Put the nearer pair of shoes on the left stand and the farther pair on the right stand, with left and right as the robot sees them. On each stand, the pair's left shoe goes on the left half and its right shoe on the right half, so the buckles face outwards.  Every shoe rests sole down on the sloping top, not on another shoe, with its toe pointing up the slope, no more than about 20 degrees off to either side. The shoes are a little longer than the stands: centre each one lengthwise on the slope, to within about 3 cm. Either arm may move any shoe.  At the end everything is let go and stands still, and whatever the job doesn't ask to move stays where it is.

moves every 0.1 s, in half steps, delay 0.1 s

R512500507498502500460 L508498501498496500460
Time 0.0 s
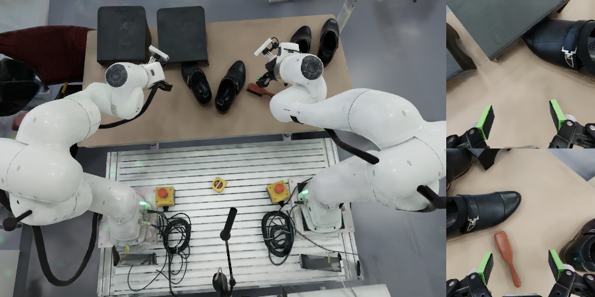C571 R543753416475583550571481568080e605650294 L435764414516587547589509455081e397651291

R523502514496502500460 L514498501498492498460
R552502532490508499460 L534494503494484498460
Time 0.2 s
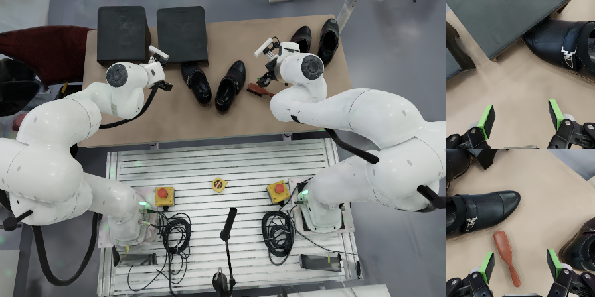C571 R544753417476584549571481567073e605650294 L436764414515587547590508456074e398651291

R569502545486514501469 L546492501492478497468
R582496554486530501478 L566484503488470495477
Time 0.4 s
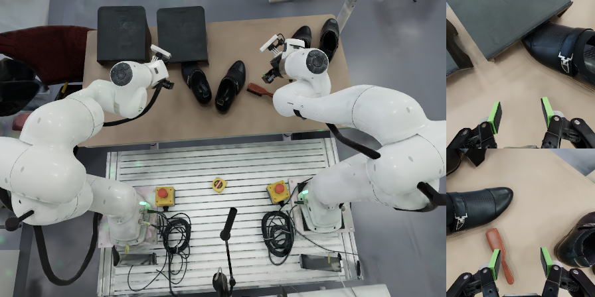C571 R550753420477585547574484565055e605650296 L440764414514588546592505462056e400651291

R584492554488540501486 L574480503486462493486
R575490546492550499495 L578476504486460495495
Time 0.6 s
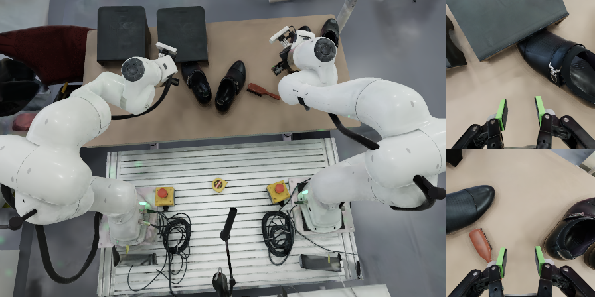C571 R559753426482587545582488556039e605650298 L447762414511589544596501473039e403651291

R571490543494554500500 L582472506486460495500
R563496541498556498500 L580472506486460495500
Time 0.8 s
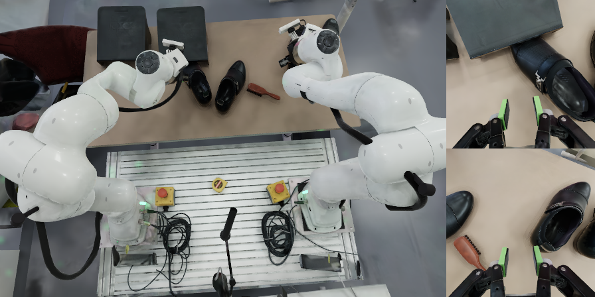C571 R567751431490589545591490539037e602650299 L456759413507591540599498488037e405651293

R563502541498558500500 L580476506484460495500
R561510541500558500500 L580486506486460495500
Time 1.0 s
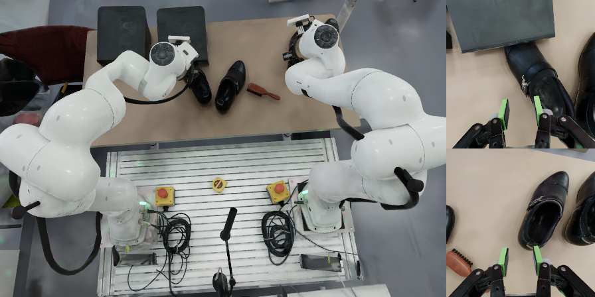C571 R574751435499589546598491519037e598650301 L464757414503593536600495503037e407651296

R559512538502558502500 L580494506486462493500
R550514534504552500500 L568504505488468495500
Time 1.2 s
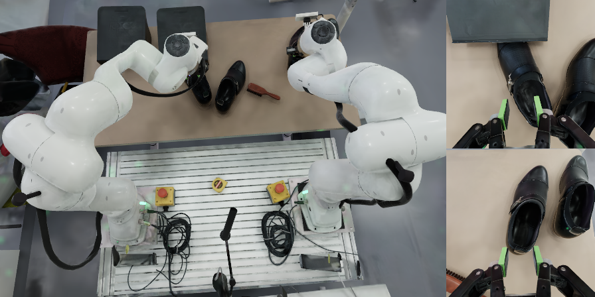C571 R581752439508589545600492498037e596650305 L473755414501595532598493518037e409652302

R542516529504546500500 L556506504490472495500
R529510520502532500500 L536502503494480498500
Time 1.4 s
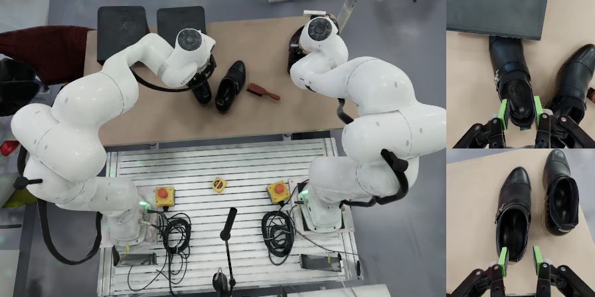C571 R586754442516589544598493479037e595650309 L479756414500596527595492529037e410653308

R519506513500518500500 L524502500496490500500
R506502504500508500500 L508500501
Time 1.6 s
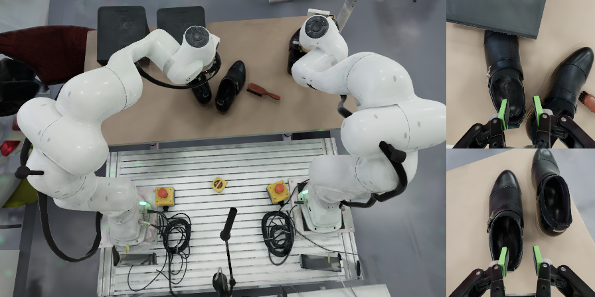C571 R589755444520588542595493470037e595650312 L483757414499597525593492535037e410654312

L504500502
hold
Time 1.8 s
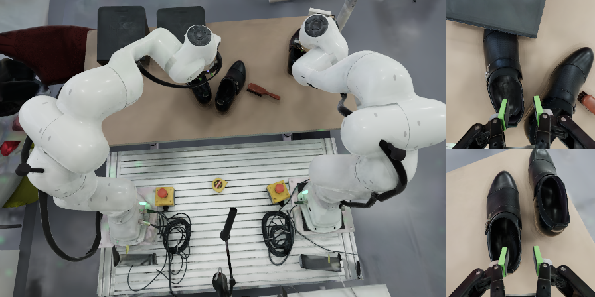C571 R589755444521588542594493467037e595650313 L483757414499597525593492536037e411654313

hold
hold
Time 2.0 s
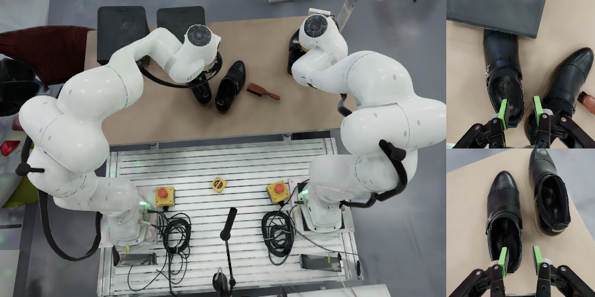C571 R589755444521588542594493467037e595650313 L483757414498597525593492536037e411655313

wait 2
R504512506 L500512500
R505524510 L500522502
R510544521 L502544506
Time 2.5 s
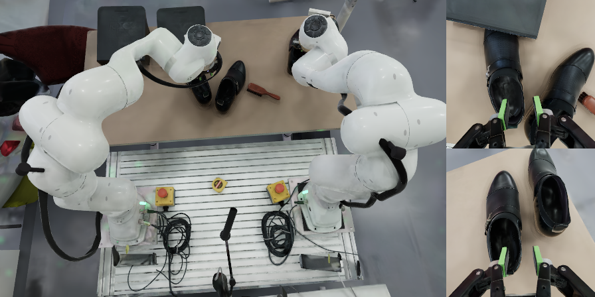C571 R590757445521588542594493467037e596650314 L483758414498597525593493536037e411655313

R512554525 L503556510
R512552527 L501556512
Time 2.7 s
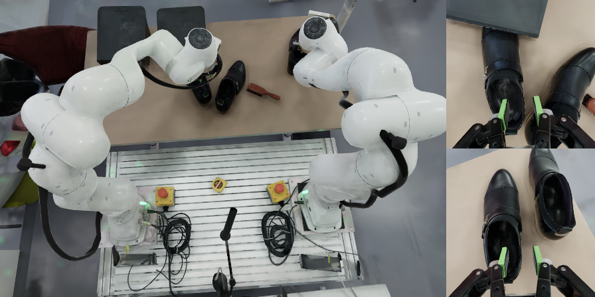C571 R591762446521589541594493467037e597651319 L483762415498597525593493536037e411656316

R510546525 L501546512
R507530519502498500492 L499530510502500498492
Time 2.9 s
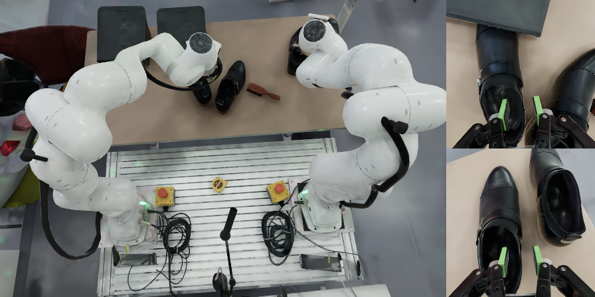C571 R592767449521589541594493467037e599652325 L483768416498597525593493536037e411657320

R505524512502498500492 L502524506500500498492
R504510506500500500474 L502512504500500500473
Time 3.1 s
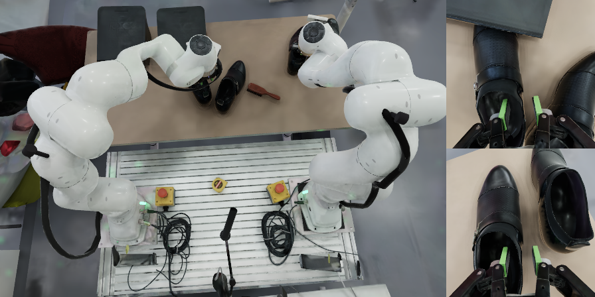C571 R593770451521588542594493468031e601653328 L483771417498597525593492536032e411658322

R502502502500500500479 L502504502500500500479
R500498502500500500475 L502500500502500500474
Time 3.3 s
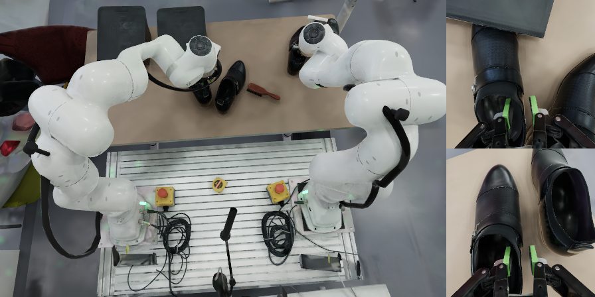C571 R593771451521588542594493468021e601654329 L483772417499597525593492536022e411658323

R498500498500500500483 L500502498500500500483
R500500498500500500492 L500500500500500500492
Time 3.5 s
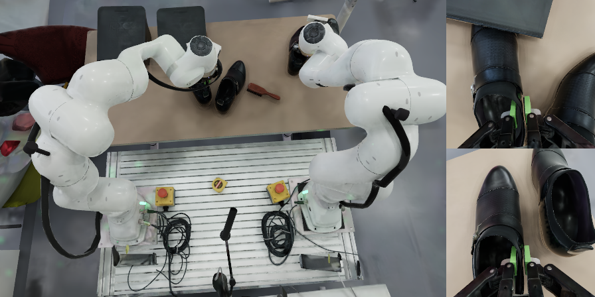C571 R593771452521588542594493468007e601654330 L483772417498597525593492536007e411658323

R500500500500500500493 L500500500500500500494
R498500500500500500493 L500500500500500500494
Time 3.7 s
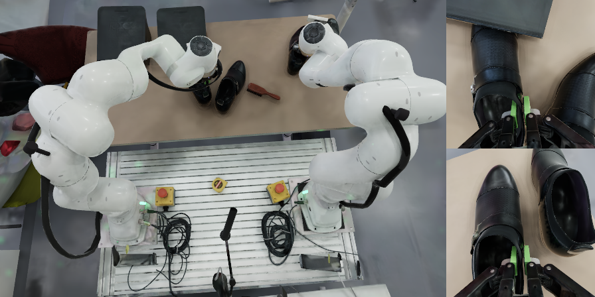C571 R593771451521588542594493468007e601654330 L483772417498597525593492536006e411658323

R498500500500500500493 L500500500500500500494
R498486500 L495498488
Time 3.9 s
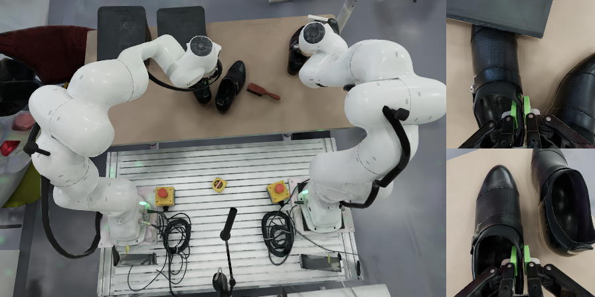C571 R593771451521588542594493468006e601654330 L483772417498597525593492536006e411658323

R498474500 L488494475
R478444500502498498494 L471488438
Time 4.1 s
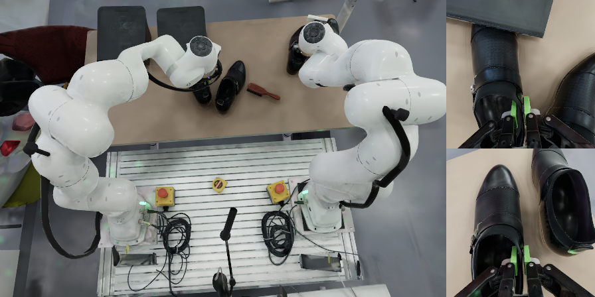C571 R593770452520588542594494468006e601654329 L483772416498597525593492536006e411658321

R458426501502496498494 L458482413502502500494
R413428504504494498494 L442476393504504500494
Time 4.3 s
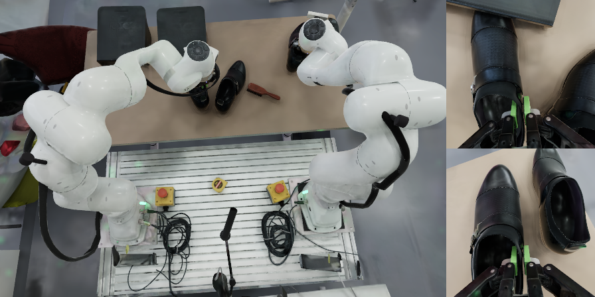C571 R590765452520588543595493469006e599653325 L479771409498597525593493536006e411655314

R391440506504492498494 L434472389506506498494
R375460509506490500494 L418458422506508498494
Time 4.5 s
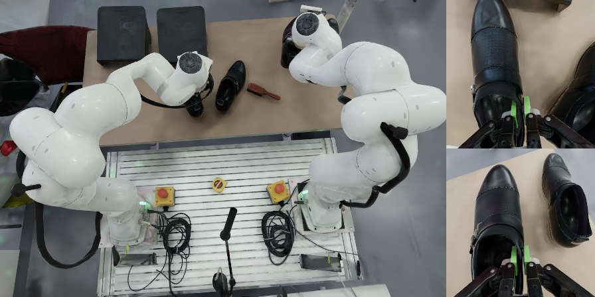C571 R580757452519587545596494472006e597652322 L473769398498597526594493535006e409652299

R377466511506490498494 L407444457508510499494
R377472513508490499494 L394430498510512501494
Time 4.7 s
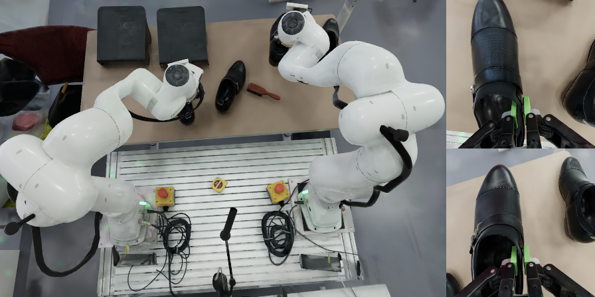C571 R567753452517586548597494475006e595652322 L464764391499596529595492532006e406652284

R375474515508492499494 L391426512510516503494
R375474515508492499494 L386426524510516503494
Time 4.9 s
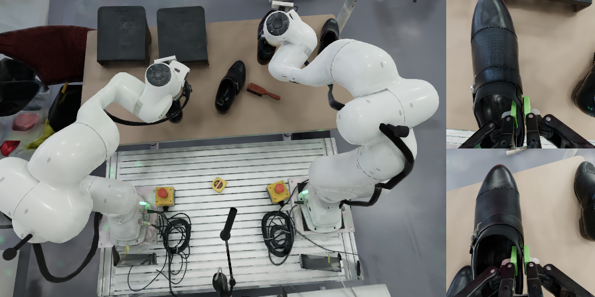C571 R553751453515585551598495479006e594653324 L453757391500595532596491527006e402653273

R377474515506492496494 L388428530508514501494
R373476515508490499494 L390444548508514501494
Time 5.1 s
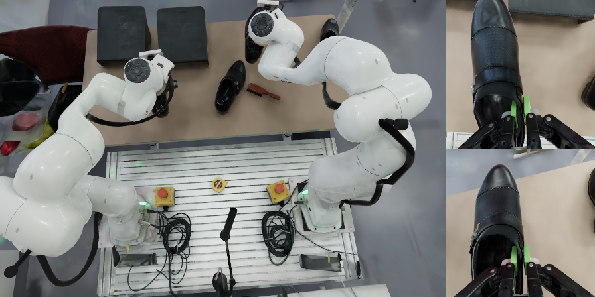C571 R540749454514584553598495482006e592654328 L441749394501593536597491521006e398655266

R373476515508490499494 L393452564510514503494
R373476515508490499494 L395464589510512503494
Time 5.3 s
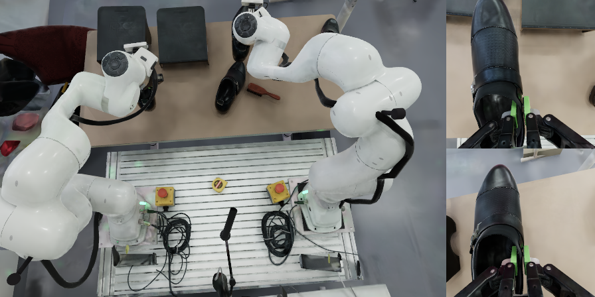C571 R526747454512582556599495487006e590656333 L430744399503592538598491516006e396655264

R373478515508492499494 L404472599510512503494
R372478517508492499494 L412488612508512503494
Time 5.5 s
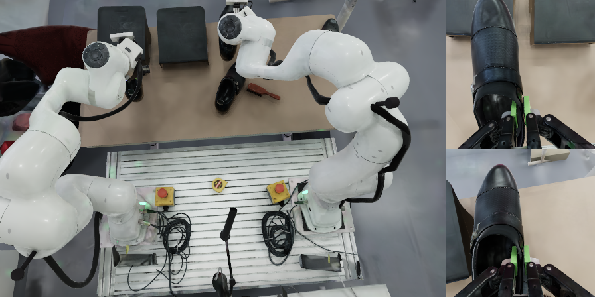C571 R512745455510581558599495490006e587659338 L419741408504591541599491512006e395654268

R372482517508492497494 L417494616508510503494
R372486517508492499494 L423500621506508500494
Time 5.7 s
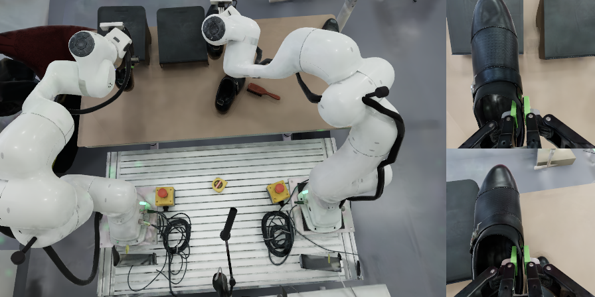C571 R499743456508579561600495494006e582663343 L409740419504590544599492508006e394652278

R370488517508492499494 L429502623506510500494
R372496519508490499494 L431508623506510500494
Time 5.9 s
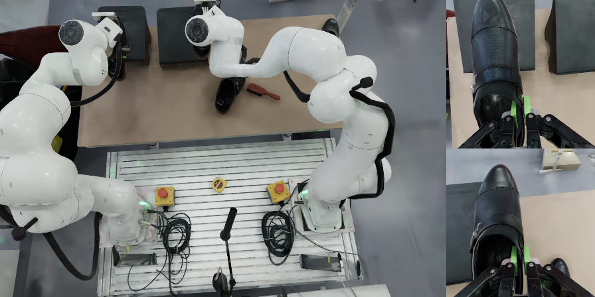C571 R485742456506578563600494497006e576668348 L401740431505589545600492505006e394651289

R370500519508490499494 L431512625506508500494
R386510518508492499494 L444520612506506500494
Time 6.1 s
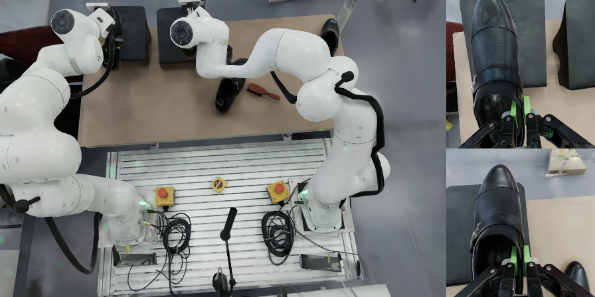C571 R471743457504576565600494501006e569675352 L394742443506588546600492501006e394651301

R408514517506494498494 L454522601504504498494
R443510514504496498494 L475520566
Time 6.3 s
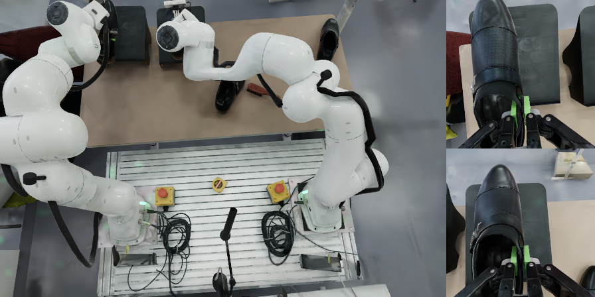C571 R460745458502574567600494504006e561682355 L388745454507588548600492500006e396653312

R465506511 L485512543
R491498509 L497502516
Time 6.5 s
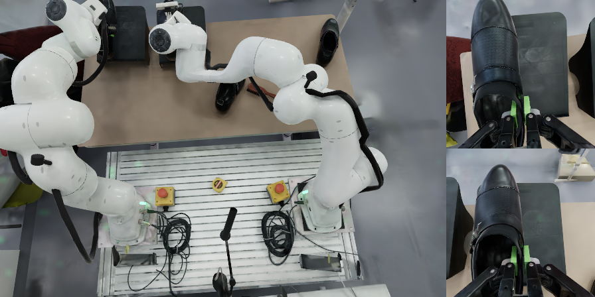C571 R454747458501574567600493506006e557688355 L385748460507587548600492499006e397655319

R497494508 L500496506
R504494506 L500496502
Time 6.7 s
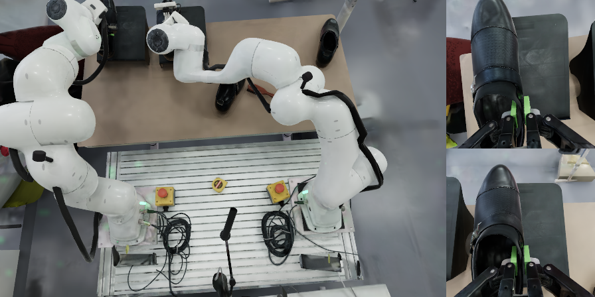C571 R453747459501574567600493506006e556689356 L385748461508587548600492499006e397656320

R504494504 L500496502
R504494504 L500496502
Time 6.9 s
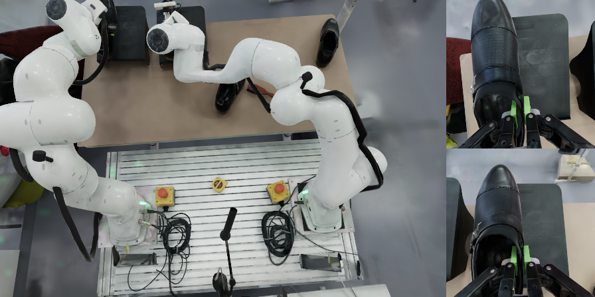C571 R453747459501574567600493505006e556689356 L385748462508587548600492499006e397656320

R504494504 L500496502
R502496502 L502496502
hold
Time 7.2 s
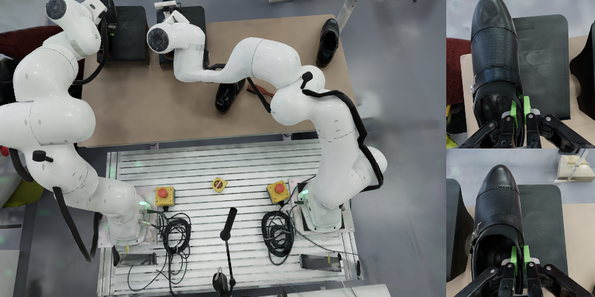C571 R453747459501574568600493505006e556689356 L385748462508587548600492499006e397656320

hold
hold
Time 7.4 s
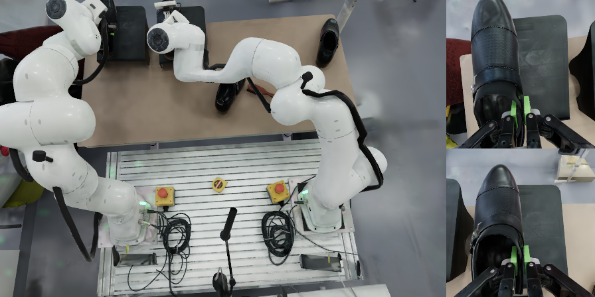C571 R453747459502574568600493505006e556689356 L385748462508587548600492499006e397656320

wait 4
R500510502 L498510500
R500520504 L498520502500502500494
R500526504 L498526502
R498520504 L500522504
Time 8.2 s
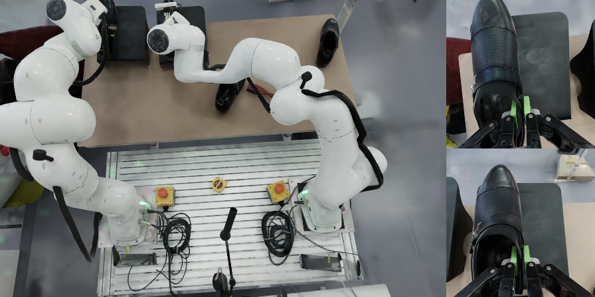C571 R453749460502574568600493505006e555690356 L385750462508588548600491498006e397656321

R498508500 L502510502
R498504500 L500504502
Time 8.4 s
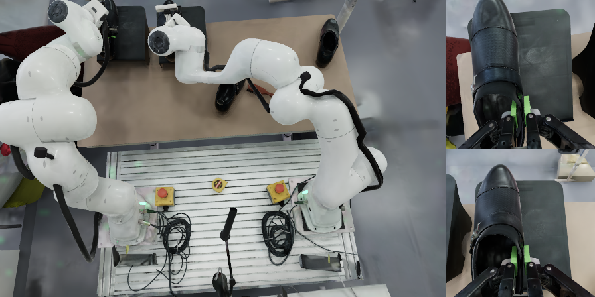C571 R453751460502574568600493505006e555690356 L385751462508587548600491498006e397657322

R498502500502500500518 L500502502502500502518
R500500502502500500518 L500502502502500502518
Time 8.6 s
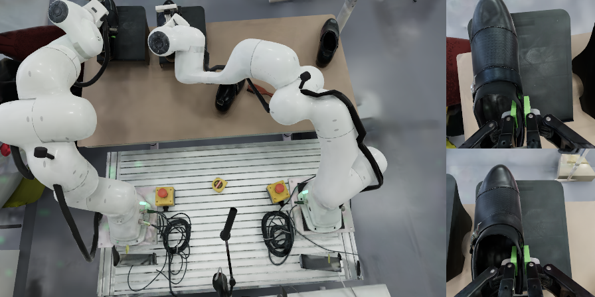C571 R453751460502574568600493505007e555690356 L385751462508587548600492498006e397657322

R499490490502500500516 L498494496500500502518
R499484480500500500508 L497490486498500500509
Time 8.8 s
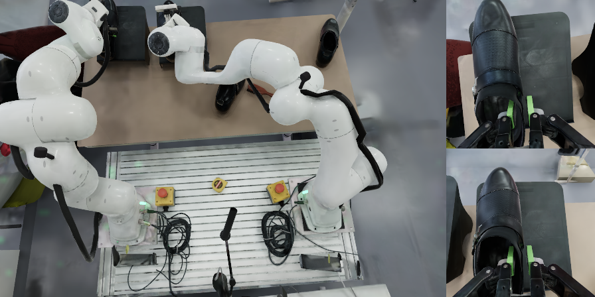C571 R453750460502573568600493505020e555690356 L385751462508587549600492498020e397656322

R507464458 L498462474
R516452447 L499446464
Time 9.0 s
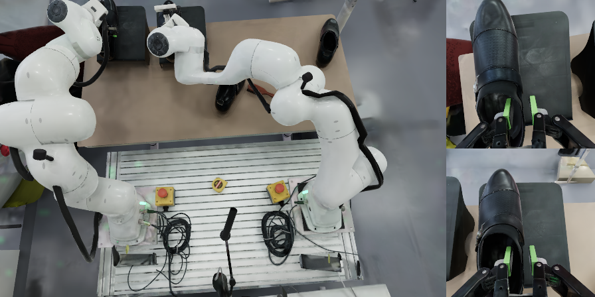C571 R453747457501573569600493505024e556687355 L385749461508587549600492498025e397656320

R558458450494504500500 L519448453496500500500
R593476463490506499500 L538460449494502500500
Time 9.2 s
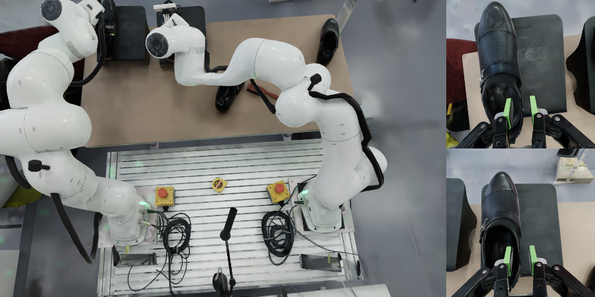C571 R455741452502573569600493505024e559681352 L385742457509587548600491498025e396654314

R627500485490506499513 L572484447492506497513
R635510492490504499513 L590496446490506497513
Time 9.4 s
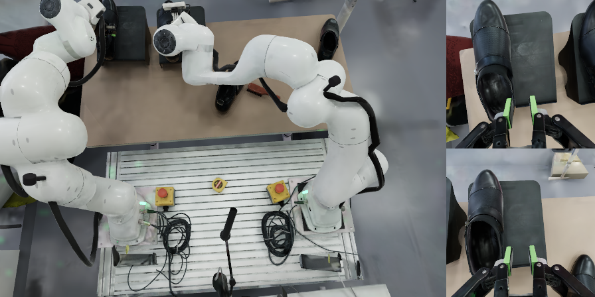C571 R466739450504575566600493502025e566673348 L390739452510588546600491496026e395653308

R639518496488506497510 L602512449488508497511
R636516500488506499500 L604516456490506497500
